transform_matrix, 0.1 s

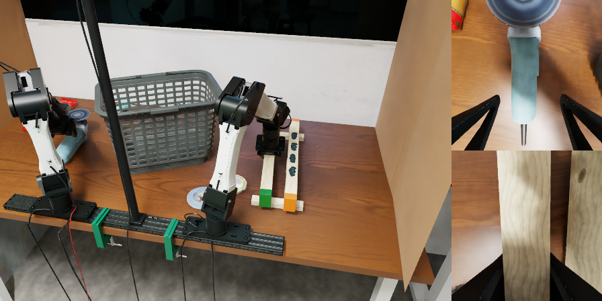R 388 -373 45, 36 0 -93, 2 -100 1, 39. L 300 402 105, 46 3 -88, 10 -99 2, 85. Camera -777 -413 853, 81 14 -56, 18 -98 1
right matrix: 0.933 0.021 0.360 0.388 0.023 -1.000 -0.003 -0.373 0.360 0.011 -0.933 0.045; gripper: 0.039
left matrix: 0.880 0.100 0.465 0.300 0.097 -0.995 0.031 0.402 0.466 0.018 -0.885 0.105; gripper: 0.085

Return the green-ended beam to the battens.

right matrix: 0.934 -0.023 0.356 0.384 -0.023 -1.000 -0.002 -0.377 0.356 -0.006 -0.934 0.048; gripper: 0.062
left matrix: 0.879 0.100 0.465 0.300 0.097 -0.995 0.031 0.402 0.466 0.017 -0.885 0.105; gripper: 0.086
